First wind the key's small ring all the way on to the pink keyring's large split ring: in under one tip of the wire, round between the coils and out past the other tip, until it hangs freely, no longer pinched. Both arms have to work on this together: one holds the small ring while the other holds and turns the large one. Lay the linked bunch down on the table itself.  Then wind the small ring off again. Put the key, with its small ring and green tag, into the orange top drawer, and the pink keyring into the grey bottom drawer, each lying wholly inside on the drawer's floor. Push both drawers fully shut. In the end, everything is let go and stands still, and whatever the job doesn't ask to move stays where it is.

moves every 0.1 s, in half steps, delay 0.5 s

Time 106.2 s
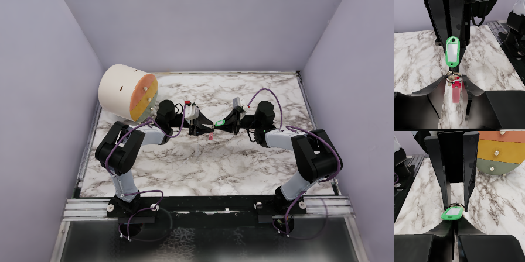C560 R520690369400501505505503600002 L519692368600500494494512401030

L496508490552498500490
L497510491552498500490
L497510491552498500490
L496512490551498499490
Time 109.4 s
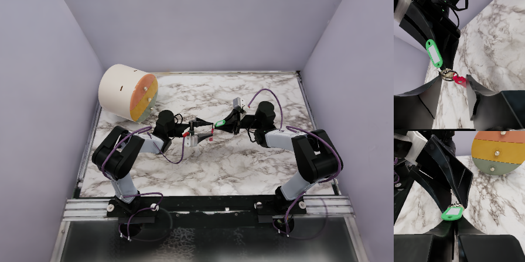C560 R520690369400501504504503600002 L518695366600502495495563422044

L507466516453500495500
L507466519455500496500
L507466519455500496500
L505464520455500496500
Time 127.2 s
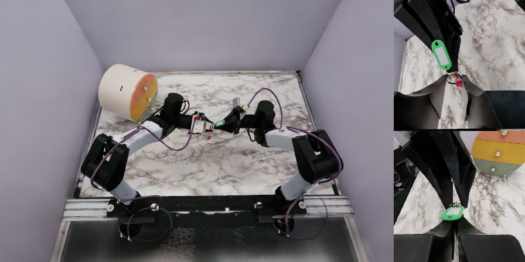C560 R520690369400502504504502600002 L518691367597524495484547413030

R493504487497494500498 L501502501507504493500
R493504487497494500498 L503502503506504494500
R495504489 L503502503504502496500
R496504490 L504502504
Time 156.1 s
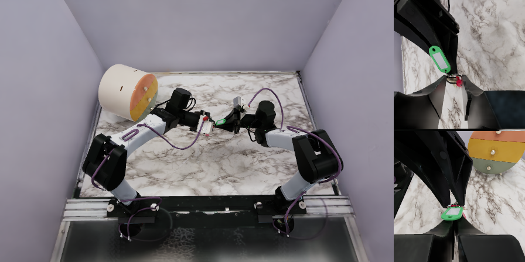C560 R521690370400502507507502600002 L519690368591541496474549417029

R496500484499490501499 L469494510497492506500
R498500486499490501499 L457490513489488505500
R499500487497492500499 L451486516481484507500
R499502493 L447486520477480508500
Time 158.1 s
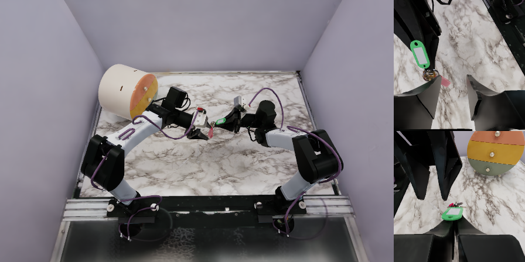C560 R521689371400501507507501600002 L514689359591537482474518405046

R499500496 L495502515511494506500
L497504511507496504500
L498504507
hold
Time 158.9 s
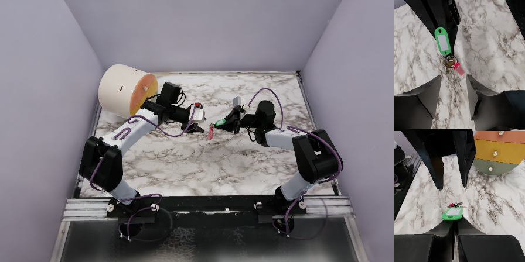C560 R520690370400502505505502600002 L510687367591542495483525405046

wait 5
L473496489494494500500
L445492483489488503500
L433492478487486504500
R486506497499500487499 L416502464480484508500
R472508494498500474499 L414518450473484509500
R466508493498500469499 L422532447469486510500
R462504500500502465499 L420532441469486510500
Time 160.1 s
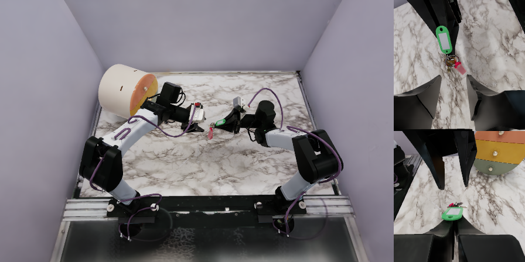C560 R520690369400502505505502600002 L509685368591542497485526405046

R466518502497506459499 L420530436469486510500
R470530501494506459499 L424530434470486509500
R470530498495506457499 L421530429469486508500
R472526499497506456499 L423530424469486508500
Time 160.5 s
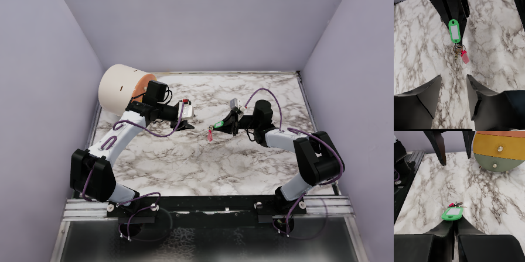C560 R517690367400509502503502600002 L496681366590543506495524403046

R473522504497506459499 L428534425467488506500
R470524503495504457499 L430534417466488505500
R472534502494504456499 L432534413466488505500
R473536501494506456499 L434534411466488505500
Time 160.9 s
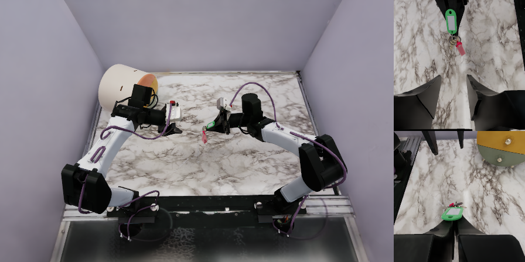C560 R510692366403525503503501600002 L485680361588547512503518402046

R468534498496504452499 L458532427470494501500
R462532498496504446499 L483530442475500499500
R476536504498504458499 L501530458476504498500
R498544504497506470499 L505528468479504495500
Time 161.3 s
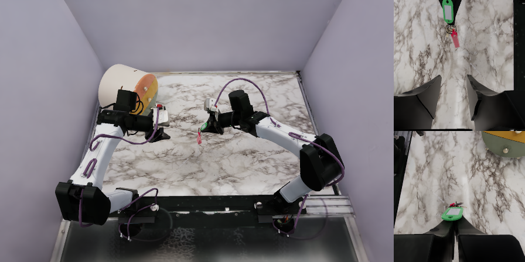C560 R505692365409542503503500600002 L473680354584551517513512402046

R524552505496506482499 L505526473480502497500
R527550511497506489499 L505524476482502495500
R525550509499504493499 L505520479485502495500
R521542510 L505512487489502497500
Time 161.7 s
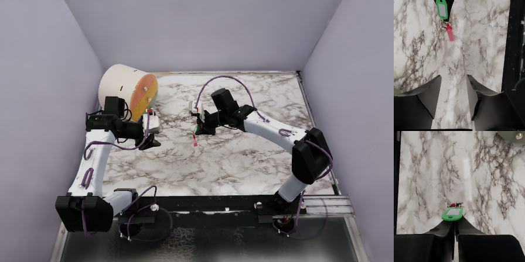C560 R496695363420560502502500600002 L467681349582554518517507402046

R517532515 L503504494494502497500
R514522520504502504499
R514520520506502506499
R512518516506500506499
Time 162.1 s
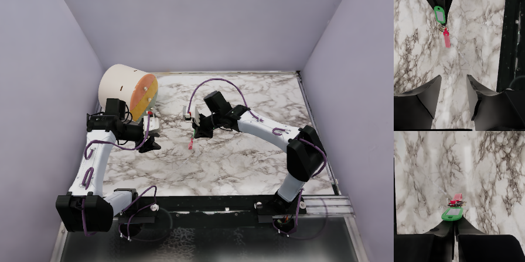C560 R499702361425566501504502600002 L467684346583554514516502401046

R512516513506500506499
R511512512504498507499
R512508513504498507499
R514506512505498509499
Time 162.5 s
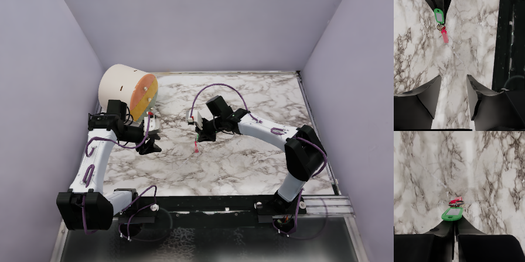C560 R503708362427568501505503600002 L467684345584553512515498401046

R513506507504498510499
R511506506504498510499
R510502507504498510499
R508498509505496511499
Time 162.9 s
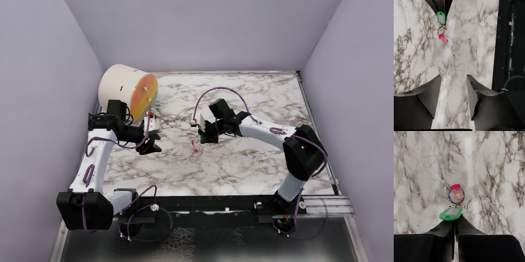C560 R506713362428569502506503600002 L468684345584553512515498401046

R511498509505496511499
R513500507504496510499
R514500506504496510499
R513498505504496510499
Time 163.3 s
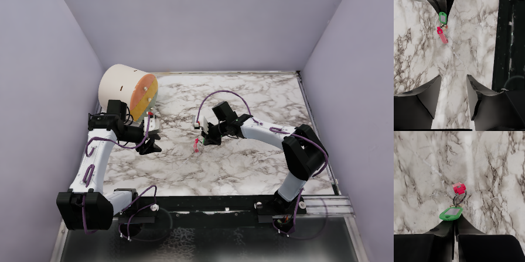C560 R509717362428570502506503600002 L468684345584553512515498401046

R513500505504496510499
R513500505504496510499
R514500506504496510499
R514502506504496510499
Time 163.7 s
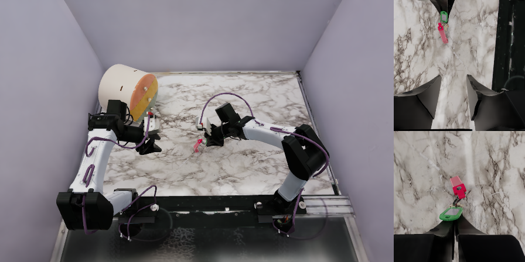C560 R512720362428570502506503600002 L467684345584553512515498401046

R515502505504496510499
R517502506505496511499
R521508502504496510499
R525516501501496507499
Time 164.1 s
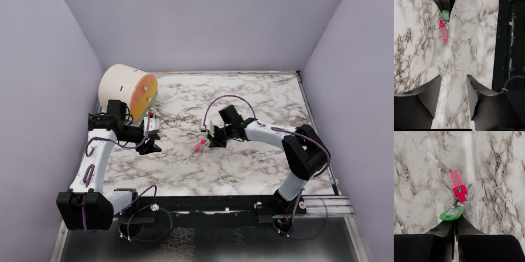C560 R516723361428570502506503600002 L467684345584553512515498401046

R527522499
R530528497
R531532492
R526528495
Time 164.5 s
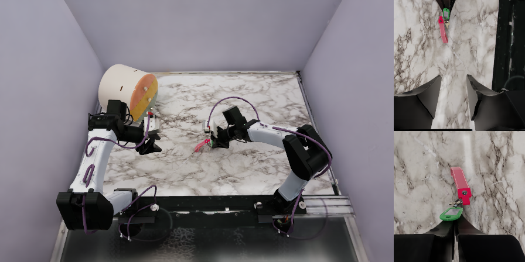C560 R519724362426567503506501600002 L467684345584553512515498401046

R520522498498498504499
R517520498497496506499
R517520498498496507499
R516518499498496507499
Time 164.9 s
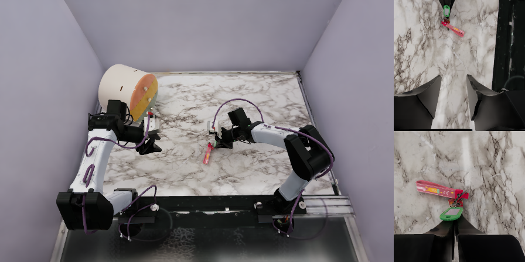C560 R524727362426567504506500600002 L467684345584553512515498401046

R510516499498496507499
R509516497496496507499
R507514499496496507499
R507514499496496507499
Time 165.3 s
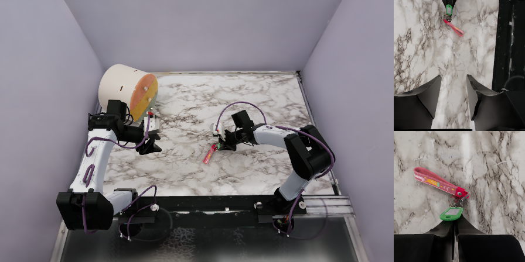C560 R527730362427568504506500600002 L467684345584553512515499401046

R509516497496496507499
R509516495496496507499
R509516495496496507499
R504512496496498507499
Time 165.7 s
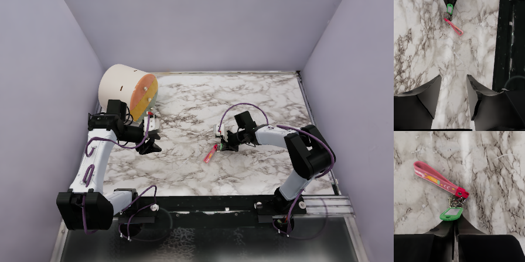C560 R530732362427568505506500600002 L467684345584553512515499401046

R500510497496498507499
R497506497496498507499
R496506496496498507499
R496506496494498506499
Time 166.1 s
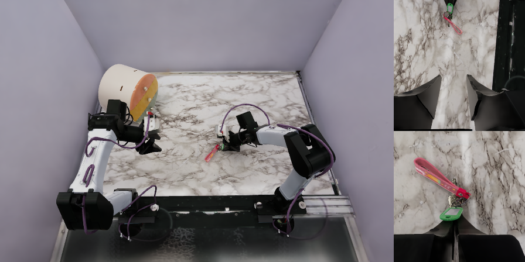C560 R532733362426568505506500600002 L467684345584553512515499401046

R496506496494498506499
R497504497496498504499
hold
hold
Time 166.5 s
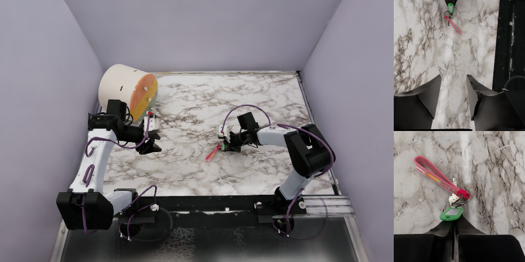C560 R532734362426567505506499600002 L467684345584553512515499401046

hold
hold
hold
hold
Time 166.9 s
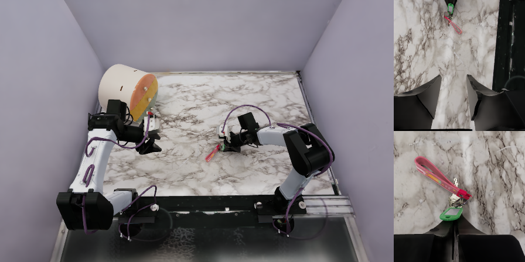C560 R532734362425565503505501600002 L467684345584553512515499401046

hold
hold
hold
R501502499499500499514
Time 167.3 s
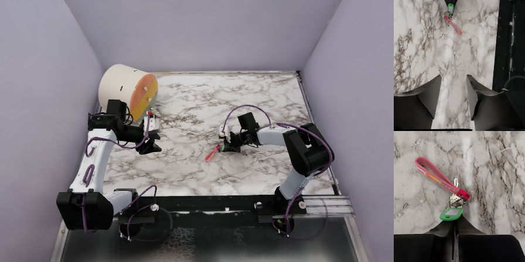C560 R531734362424565503505501600002 L467684345584553512515499401046

R501502499499500499514
R501502499499500499512
R503502503
R503504503
R503502503
R503502503
R503502503
R503502503
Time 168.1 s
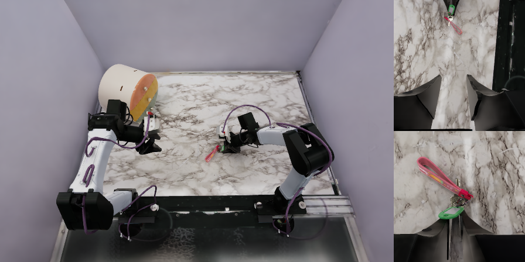C560 R531734361424565502504502600014 L467684345584553512515499401046

R511500503
R518498502
R530498502
R541496500
R551494499
R557492493
R561488489
R563482485
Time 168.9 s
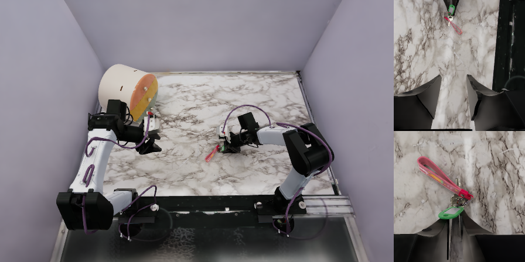C560 R532734361424565502503501600014 L467684345584553512515499401046

R558468489
R555454494
R541428517
R529404539506496506500
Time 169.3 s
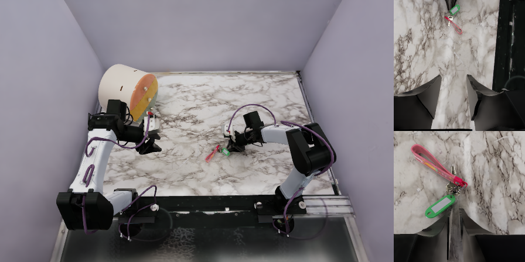C560 R539734363424565503505501600014 L467684345584553512515499401046

R512416533507494507500
R501440513504496510500
R496468487498496510500
R495476483497498508500
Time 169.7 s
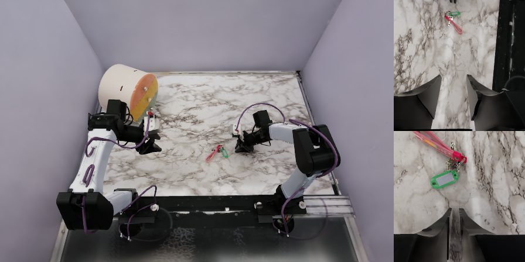C560 R549732363427568502507504600014 L467684345584553512515499401046

R492476491501498510500
R492474497503500511500
R492474500504500510500
R492476500504500510500
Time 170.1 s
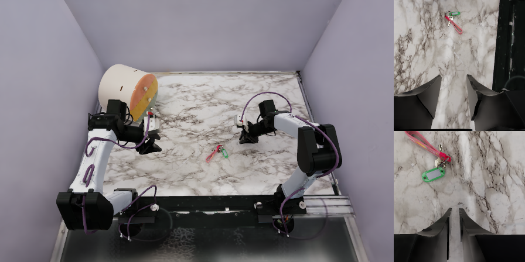C560 R551725368427568503505502600014 L467684345584553512515499401046

R493484498503500506500
R496494498
hold
R499504499
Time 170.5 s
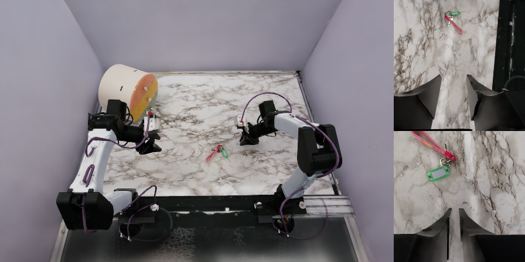C560 R551724367426568502505503600014 L467684345584553512515499401046

R499504499
R500504500
R501504499
R500504500
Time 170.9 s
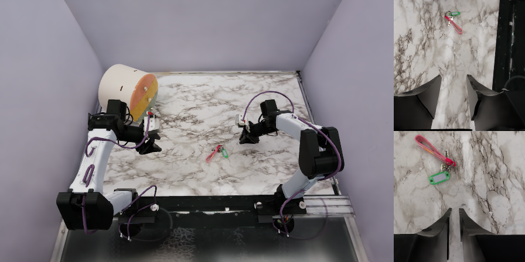C560 R550721367424565503504501600014 L467684345584553512515499401046

R500504500
R500504500
R500504500
R500504500
R476498515500502506521
R450492531501506510521
R445492538503506511516
R431486549505508514500
R425480560507510516500
R429476562509510516500
R422472566509510519500
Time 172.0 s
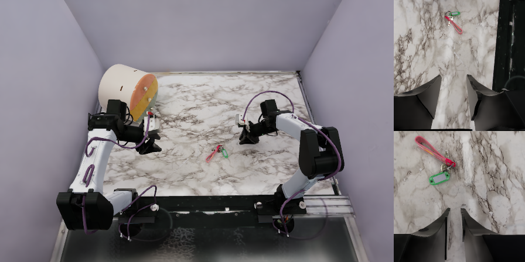C560 R549721368424565503506502600034 L467684345584553512515499401046

R419472569509512519500
R423474564509512519500
R416474566511512517500
R415472567512512519500
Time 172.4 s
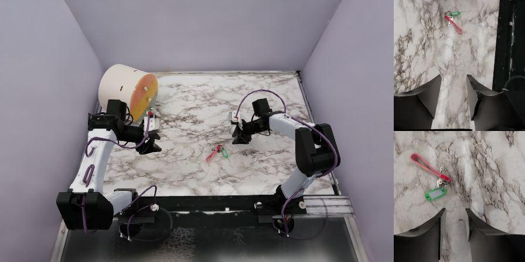C560 R539722372421562505508503600034 L467684345584553512515499401046

R419472569512512516500
R416474574515514516500
R416476574514516515500
R417476573515516513500
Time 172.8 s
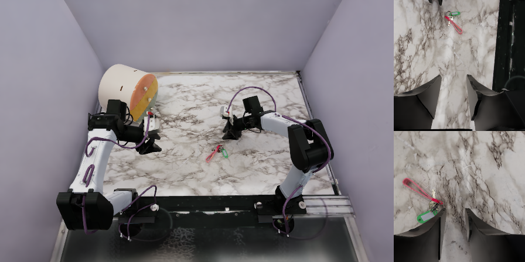C560 R529721377418556508512504599034 L467684345584553512515499401046

R415478573515516513500
R410476574517518515500
R413476574515518516500
R410476574515518516500
